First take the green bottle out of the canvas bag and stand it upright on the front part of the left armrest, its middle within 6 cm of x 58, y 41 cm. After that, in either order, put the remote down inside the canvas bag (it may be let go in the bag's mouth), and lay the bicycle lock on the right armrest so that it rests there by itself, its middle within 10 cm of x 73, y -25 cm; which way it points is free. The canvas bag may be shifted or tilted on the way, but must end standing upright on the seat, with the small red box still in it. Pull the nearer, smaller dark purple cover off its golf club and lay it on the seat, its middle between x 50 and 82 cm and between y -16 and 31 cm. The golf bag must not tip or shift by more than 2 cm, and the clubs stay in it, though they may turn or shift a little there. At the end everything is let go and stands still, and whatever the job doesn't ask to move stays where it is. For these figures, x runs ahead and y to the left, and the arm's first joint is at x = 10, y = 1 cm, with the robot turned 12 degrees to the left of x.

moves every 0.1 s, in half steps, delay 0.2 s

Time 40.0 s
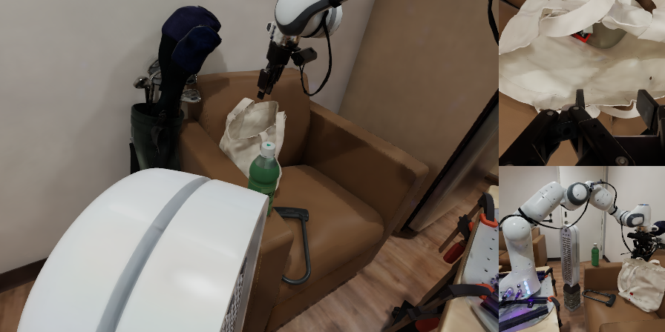C536 R522573453483598507455498411057e609474362

R636520320497464479500
R629546334498464481507
R617568349499464484500
R593606388502468487507
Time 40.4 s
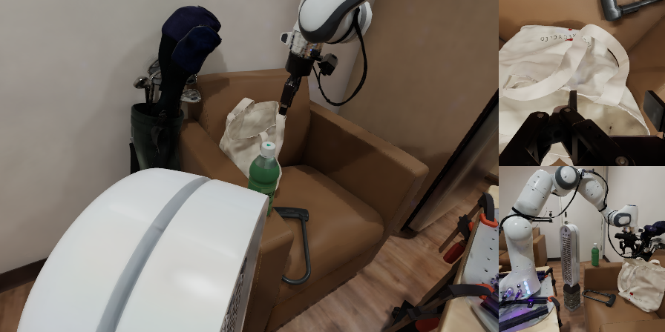C536 R539578428492600501469498405067e615458352

R568638418503472490500
R540662455504478493506
R517678484504482493500
R498690504502486496505
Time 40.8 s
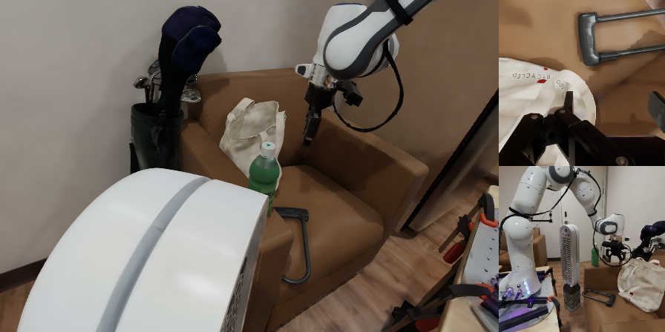C536 R554598411498600499483499401076e615457350

R488700514501488498500
R478688520500490500500
R470674523500492500500
R462634521499494502500
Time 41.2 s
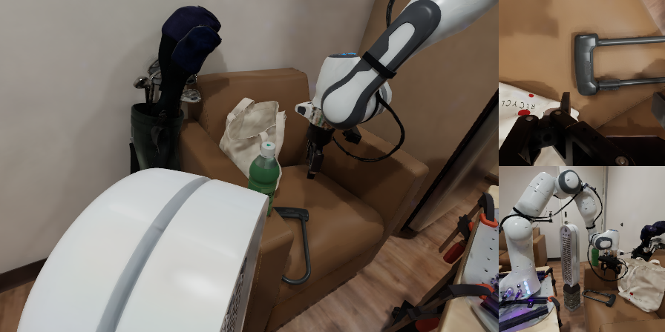C536 R559624409502600499488500401080e607469355

R459600519500496504500
R455560518499496506500
R458534517499498506500
R461518516499498506500
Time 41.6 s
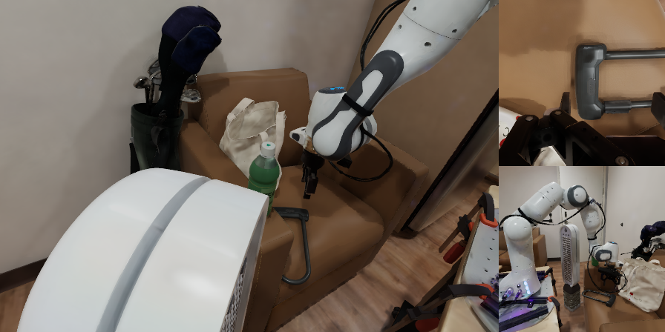C536 R559637410504600500490500400080e603479360

R462510512499500506500
R466512510
R467512508
R473512509
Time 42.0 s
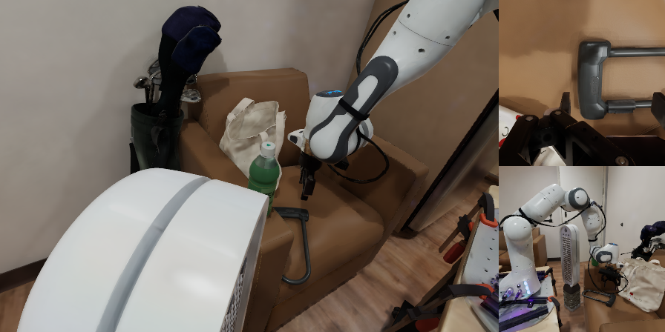C536 R558638411503600500491500400080e602482361

R480512508
R490508506
R496504503
hold
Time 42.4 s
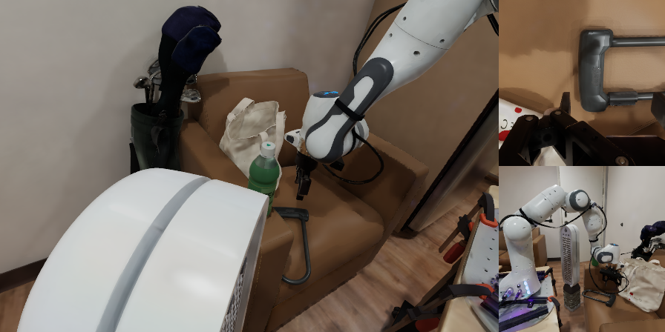C536 R554640412500600500491500400080e602484362

R502496496
R503494495
R503494495
R504494496
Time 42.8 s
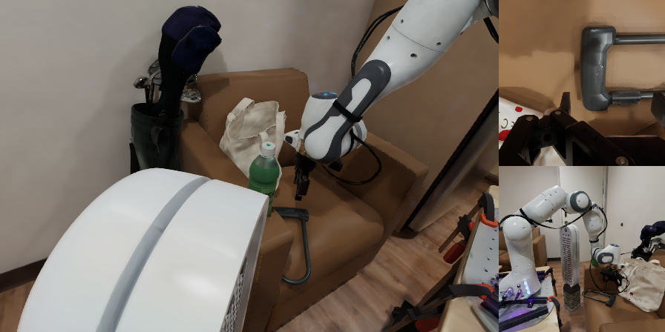C536 R554640412501600499491499400080e602486362

R504494497
R504494497
R504494497
R501494498
R501506498
R500520500
R497560501500498500500
R496598503500496500500
R493626505
R488642510
R486634515
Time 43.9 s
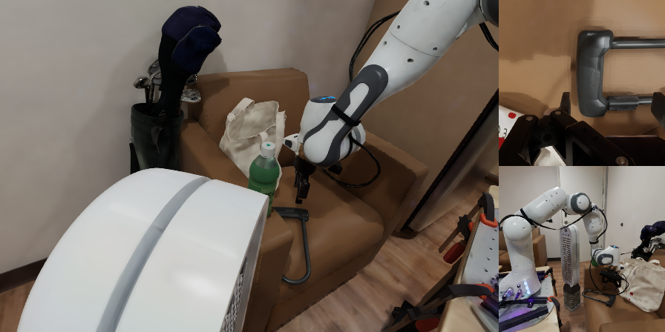C536 R555649410502600497492498400080e600492363

R484624519504498504500
R481602520504498504500
R482584518506498505500
R482558518506500505500
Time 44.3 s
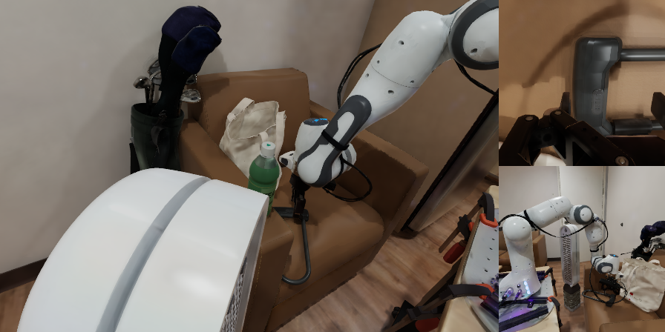C536 R555663410503600497493497400080e598503365

R486538515504500506500
R487526513504500504500
R489518512504500504500
R493518510
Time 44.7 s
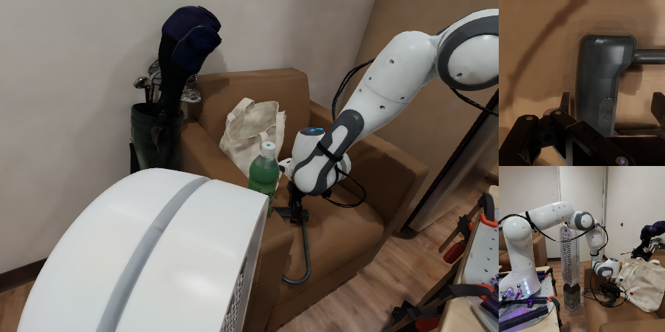C536 R554668411503600498493498400080e598510365

R495518506
R497518505
R498514504
R498508504
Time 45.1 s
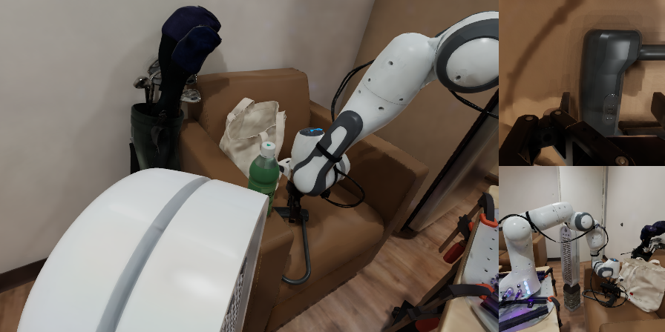C536 R553669412502600499493499400080e598511366

R496502503
hold
R498496499
R501496498
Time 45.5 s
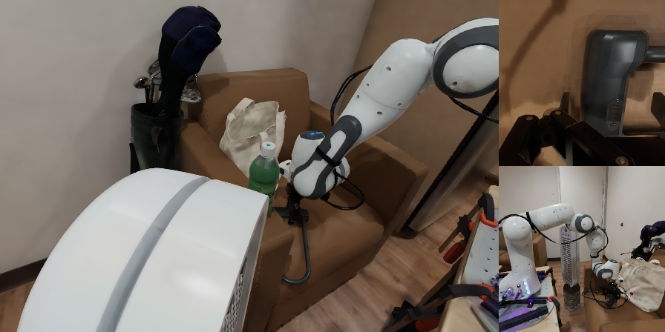C536 R553670413501600500493500400080e598513366

R504496497
R504496497
R504496497
R504496497
R504496497
R504496497
R504496497498500499460
R504496497498500499460
R504496497498500499460
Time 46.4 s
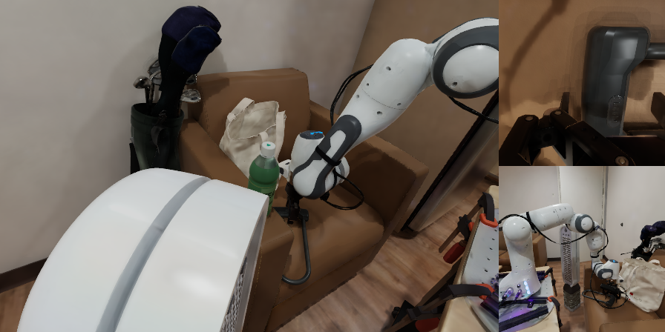C536 R553670413501600500493500400072e598513366

R504496497498500499460
R504496497498500499460
R502496496498500499460
R502496496498500499460
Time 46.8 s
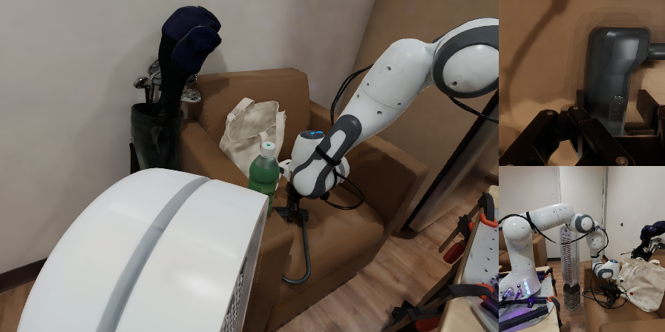C536 R553670413501600500493500400055e598513366

R502496496498500499460
R504484497
R507472499498498499490
R515436505498494499490
R521400513498492499490
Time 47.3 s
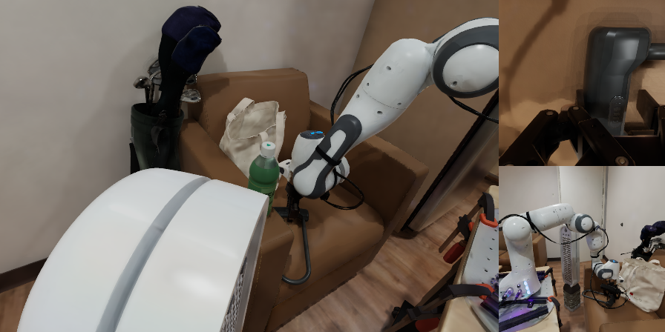C536 R553670413501600500493500400055e599511366

R531364531500488500490
R538338548499484502490
R560324568499480502490
R579322583497476501490
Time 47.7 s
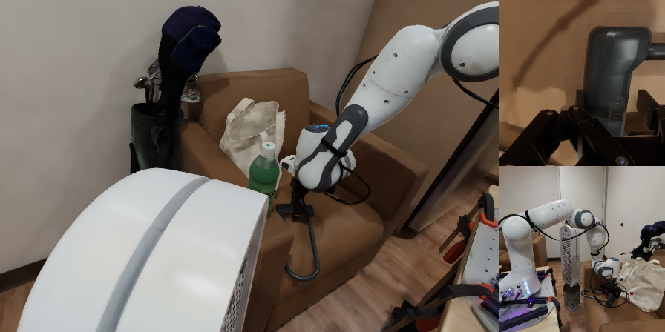C536 R558661415502600499499499400055e602502368

R595324591497474501490
R601328594497472501490
R598332594499472502490
R593334592499472502490
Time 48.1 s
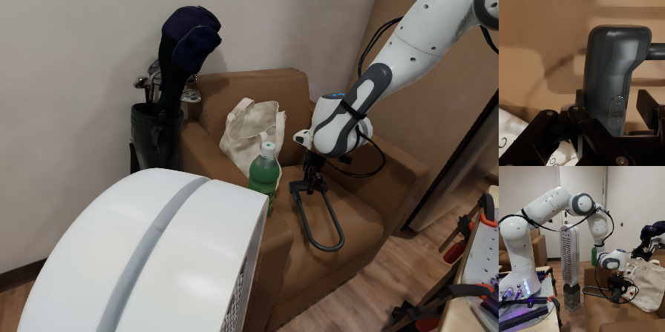C536 R573637430503600498513497401055e613483373

R586340595499472502490
R584344601499472502490
R581358615501472503490
R580370630501474503490
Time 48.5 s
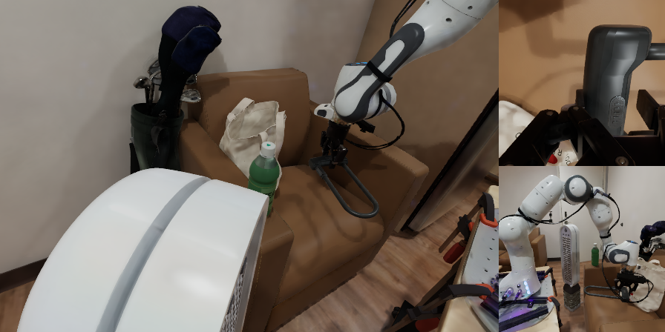C536 R589618443504600496527495404055e626471375

R577390649501474503490
R573408667501476503490
R568422680503476504490
R563432689503478504490
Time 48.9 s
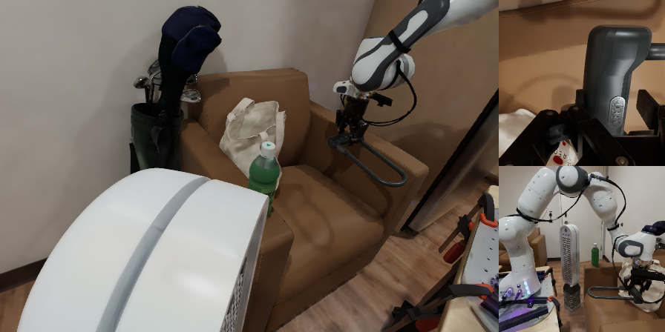C536 R603606458504600495538494408055e635467378

R559458693503478504490
R558480695504480502490
R547516678504484502490
R537546662504488502490
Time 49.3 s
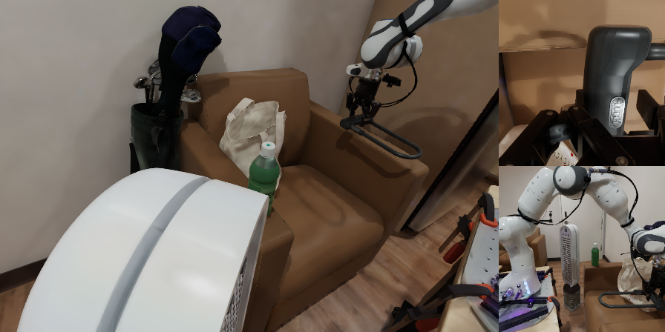C536 R619598482504600494548493413055e643475386

R515552629504492502490
R501546604504494500490
R484522575506496501490
R476498557506496501490
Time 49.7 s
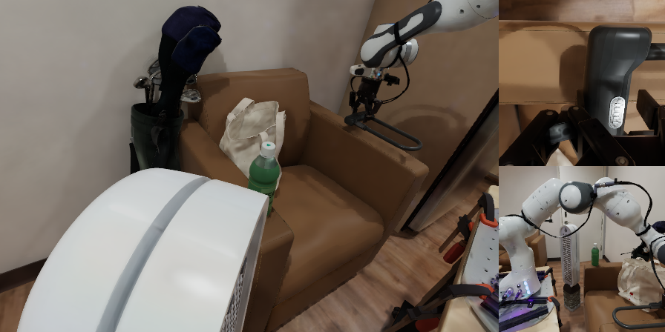C536 R626607496504600493551492414055e646489393

R473480545506498501490
R477470537
R478470534
R482474531
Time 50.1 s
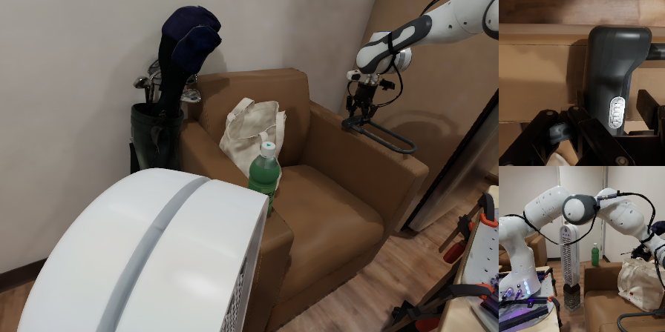C536 R625609498503600494551493414055e646495395

R483478529
R485482526
R489486521
R493490514
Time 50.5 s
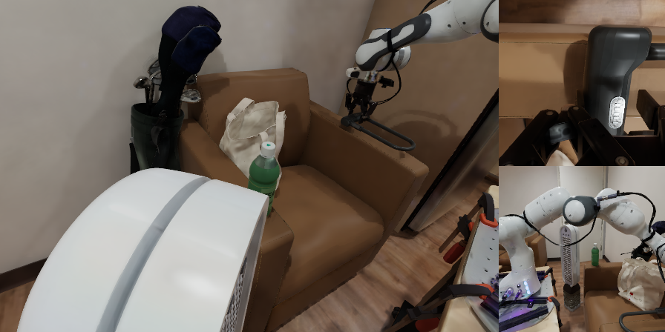C536 R623607501503600495552494415055e646496395

R499494506
R504498502
R505500498
R505500498
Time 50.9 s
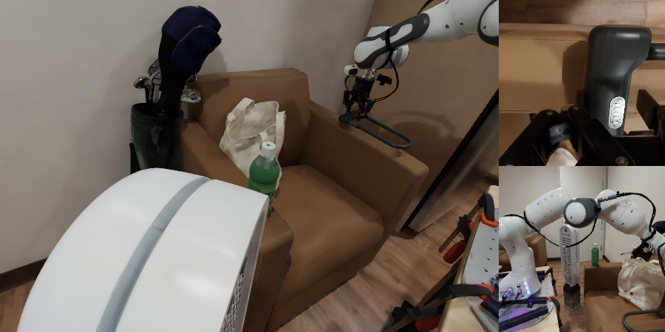C536 R622606502503600496552495415055e645497396

hold
hold
hold
hold
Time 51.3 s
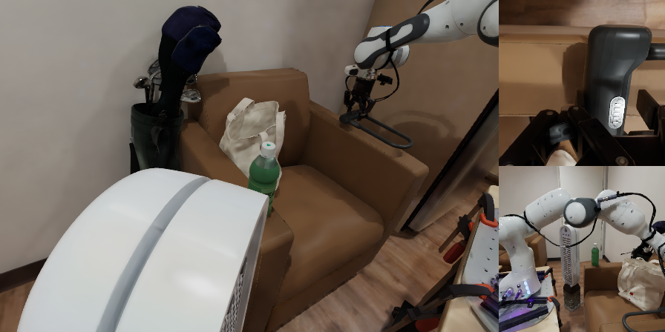C536 R623606502503600496552495415055e645498396

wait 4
R501510498
R501522498
R503538499
R504550502
R502550505
R498544513
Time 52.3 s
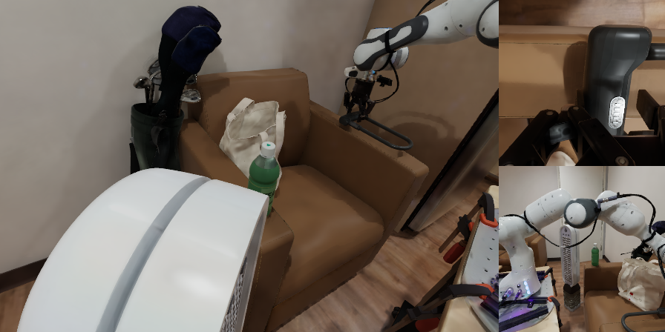C536 R624609501504600495552493415055e645499396

R495530518
R495516520
R495506520
R495504520
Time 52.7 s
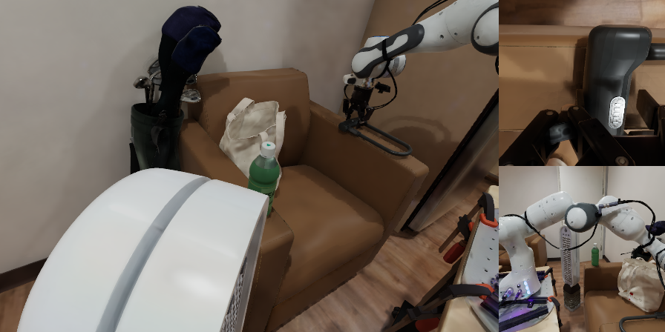C536 R624614500504600494552492415055e645502396

R495506518
R495506515
R495506513
R497506510
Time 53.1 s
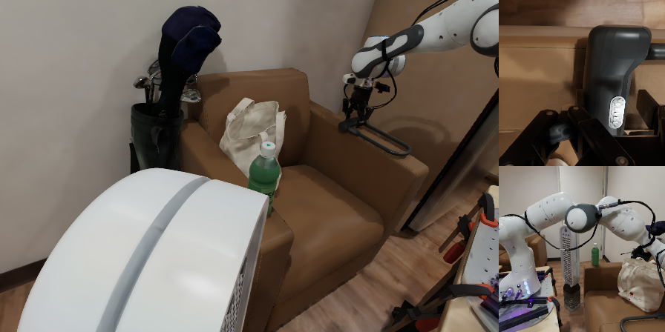C536 R624614501504600495552494415055e645503396

R497504505
R498504504
hold
hold
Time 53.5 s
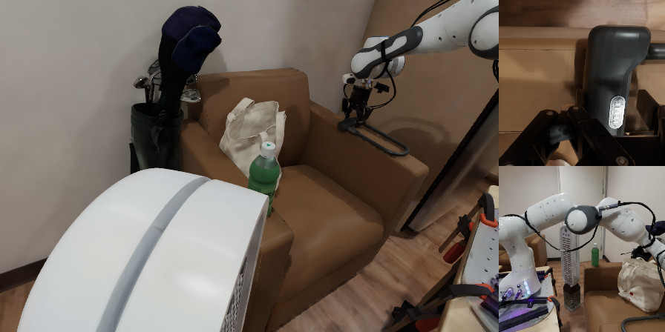C536 R624614502504600496552495415055e645504397

hold
hold
R500502500500498500533
R500502500500498500533
R498502499500498500533
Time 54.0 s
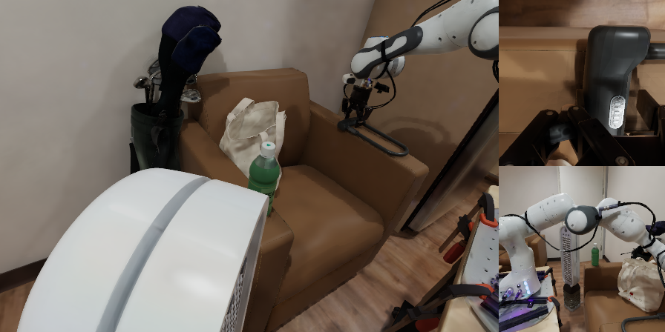C536 R624614503503600496551495414059e645504397

R501506494498498499525
R503516486496498500516
R504518484496498500506
R503502486
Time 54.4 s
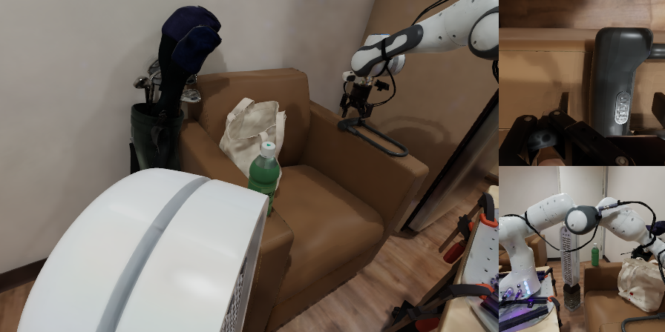C536 R623613504503600498551496414088e645504397

R502482487
R500434491
R499392488497500501500
R480356468491512509500
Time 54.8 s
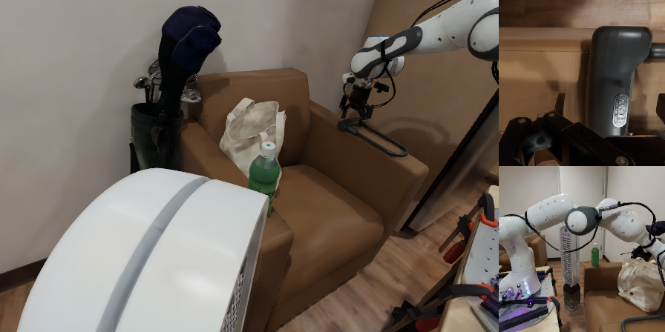C536 R623613504503600497551496414087e645502396

R462334443486524515500
R432338408476546526500
R413350380470560532500
R401362363466570537500
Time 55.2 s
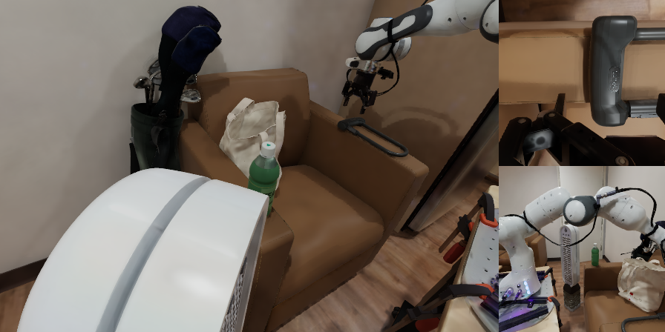C536 R616591501493600493541496409087e646489393

R399370355462574539500
R399372350462576539500
R401372351462576539500
R395374357463578537500
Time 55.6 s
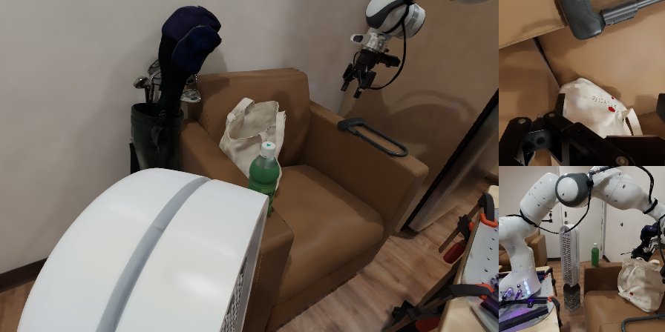C536 R600575488470594484513488402087e647474387

R389380365464578536500
R380390379467578535500
R373398388467576535500
R364408406468574533500
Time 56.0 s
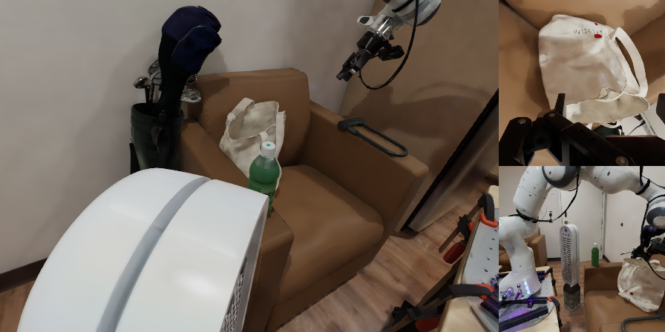C536 R577554471441579485479467408087e649458375

R357418419467572530500
R350430438469568527500
R344438450469566527500
R337446467471562526500
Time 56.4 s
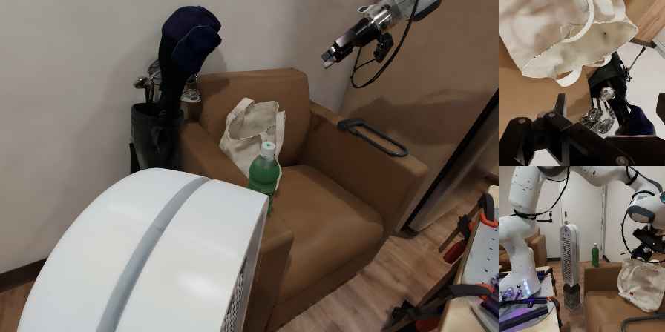C536 R552542462423564497459447426087e646450366

R334452479471560526500
R331456488474558525500
R325458501473558527500
R319460512474558529500
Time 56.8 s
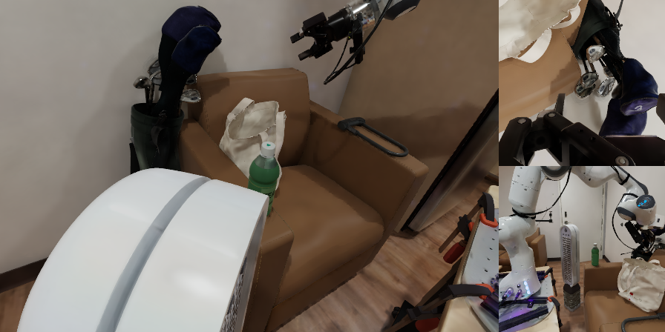C536 R530534457417554511449434445087e639450363

R316464519474556529500
R334470523475550528500
R350476527478546525500
R388484531484536519500
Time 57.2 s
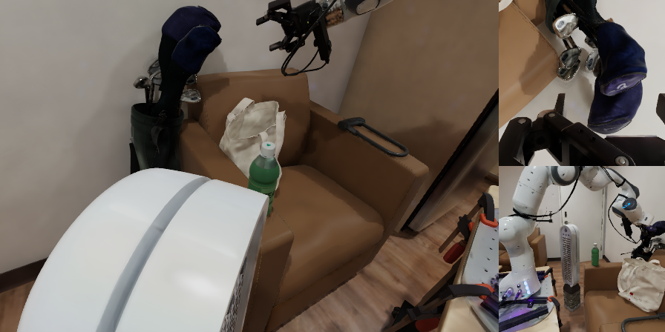C536 R501527455415545529448421469087e627457364

R418488533487528516500
R452492532492520512500
R475494528496514507500
R488494523497510505500
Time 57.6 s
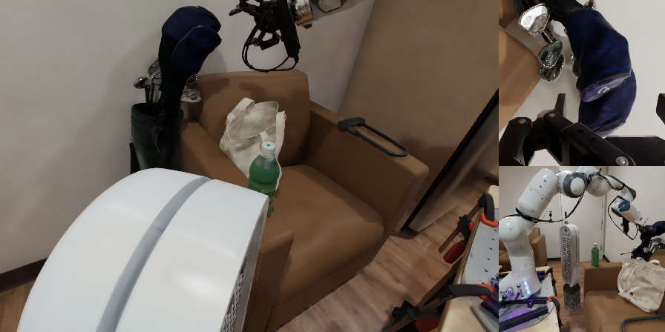C536 R490526456416541535450416479087e619464365

R493494514498506504500
R494494508
R495496506
R495498502
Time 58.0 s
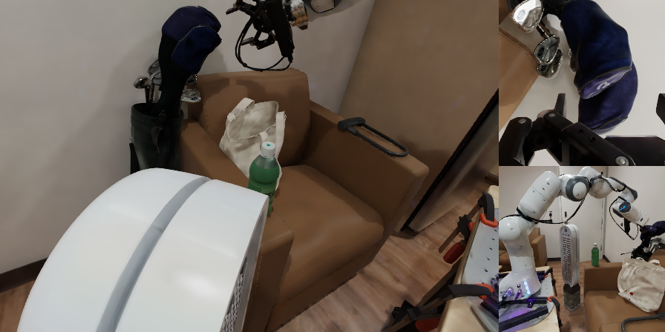C536 R489526458416540537451415481087e617467366

R496500500
hold
hold
hold
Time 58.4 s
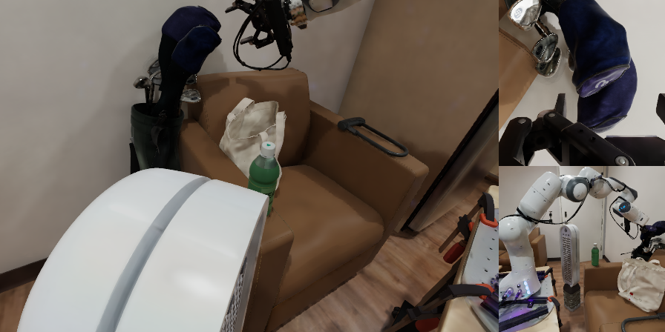C536 R488525458417540538451415482087e617468366

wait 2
R494504504
R483510507
R460522513
R439534518
R434536520
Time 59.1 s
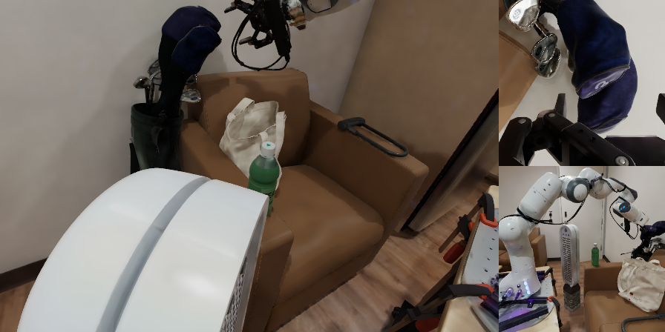C536 R487526459417540538452414483087e614470366

R435536518
R442528522
R447522525
R451518527
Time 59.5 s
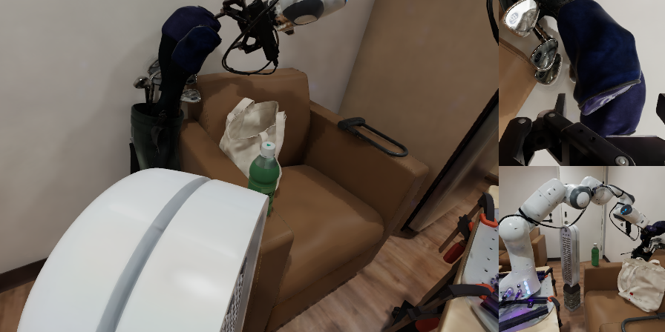C536 R478531461417541539450415484087e607480365

R451518527
R452518523
R456518520
R469514513
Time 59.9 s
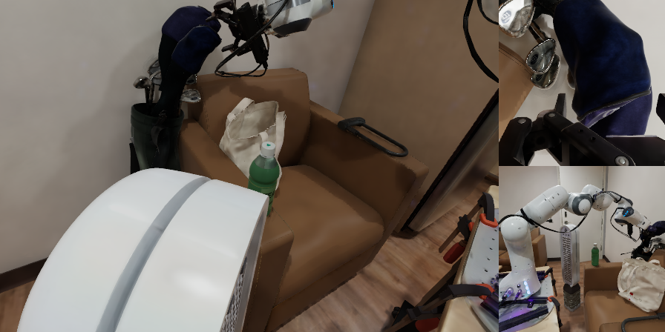C536 R473533464417540540451415484087e603487364

R479510510
R487506507
R493504505
R497504505
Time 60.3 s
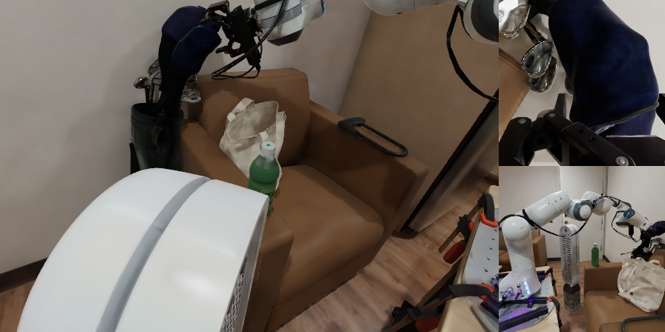C536 R470535465417539540451414483087e600494364

R498506504500496496500
R499508502
R500506500
R498504499
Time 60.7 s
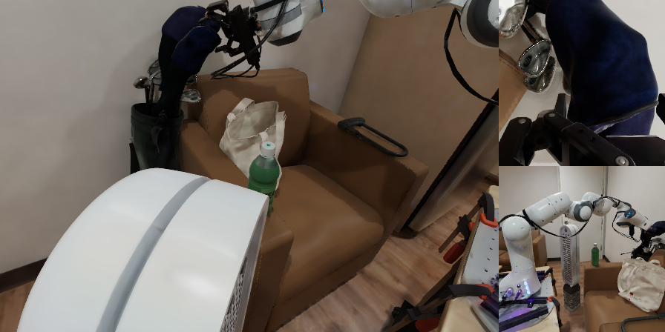C536 R469534466417540539451415482087e599495364

R499502497
hold
hold
hold
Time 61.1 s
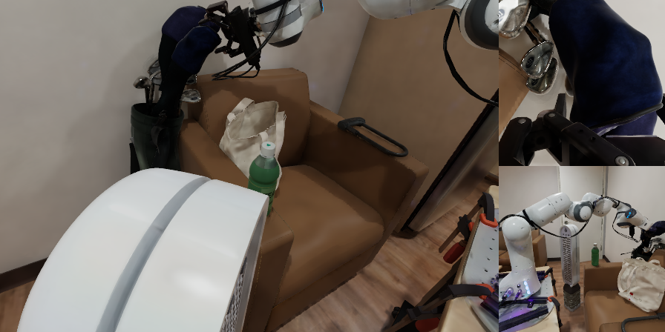C536 R469535466417540539450415482087e599496364

hold
R502500501500500500460
R502500501500500500460
R502500501500500500460
R502498501500500500460
